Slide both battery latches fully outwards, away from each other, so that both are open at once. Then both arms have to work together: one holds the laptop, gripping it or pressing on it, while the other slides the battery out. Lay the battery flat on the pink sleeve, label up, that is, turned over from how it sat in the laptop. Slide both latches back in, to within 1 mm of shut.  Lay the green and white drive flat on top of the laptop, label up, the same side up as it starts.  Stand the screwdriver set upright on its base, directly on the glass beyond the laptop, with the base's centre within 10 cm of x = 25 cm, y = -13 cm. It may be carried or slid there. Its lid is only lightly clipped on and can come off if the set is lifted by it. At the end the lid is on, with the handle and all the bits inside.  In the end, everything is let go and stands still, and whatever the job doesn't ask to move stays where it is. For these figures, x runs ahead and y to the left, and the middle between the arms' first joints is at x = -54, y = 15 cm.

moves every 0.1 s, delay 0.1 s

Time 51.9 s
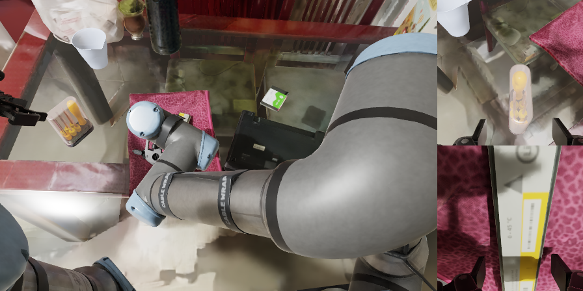C560 R482690370512588547403500525070 L396651357531582549585500447070

R500479501
R499477501
R499475501
R499474501
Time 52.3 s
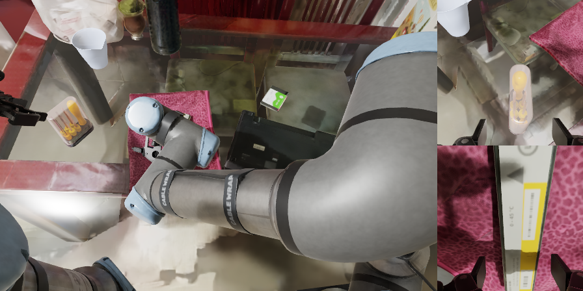C560 R482686370513588547403500525070 L396651357531582549585500447070

R499473501
R499473501
R499476501
R499479500
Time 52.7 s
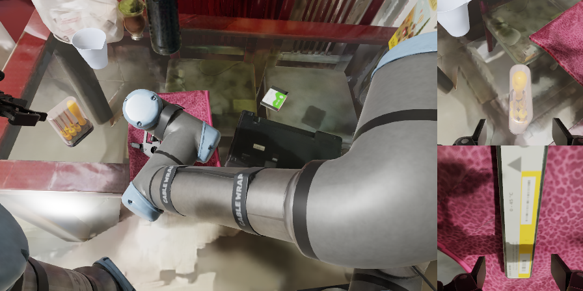C560 R482681370513588547403500525070 L396651357531582549585500447070

R499484500
R499489500
R498492501
R498494501
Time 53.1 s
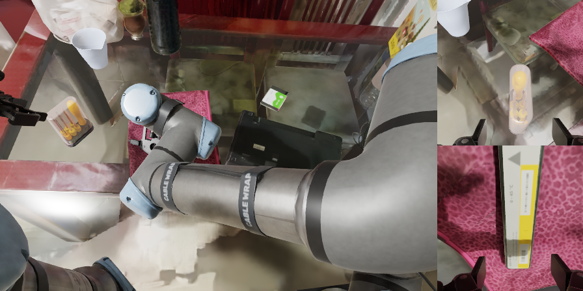C560 R482678370513588547403500525070 L396651357531582549585500447070

R498495501
R499496500
R499497500
R499498500
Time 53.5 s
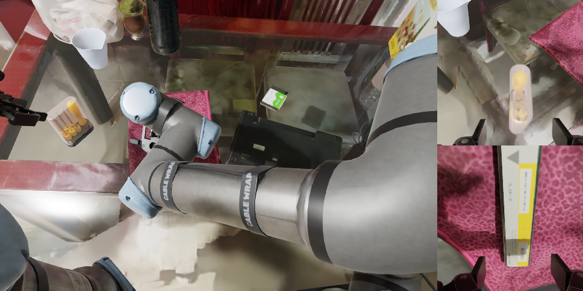C560 R482677370512588547403500525070 L396651357531582549585500447070

hold
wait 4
R503501501500502501500
R512501505499507503500
R525502509497515506500
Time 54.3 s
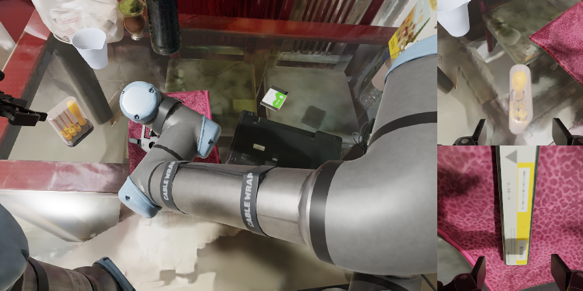C560 R482677370512588547403499526070 L396651357531582549585500447070

R542503515494525510500
R559504518492536514500
R573504520490545517500
R584502520489554519500
